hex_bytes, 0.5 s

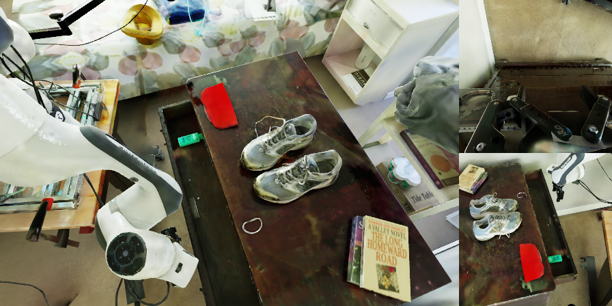R -144 799 66, 11 99 6, -32 -2 95, 88. Camera 731, -1 89 46, 100 1 0

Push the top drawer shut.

7F87FB7F5800800800010
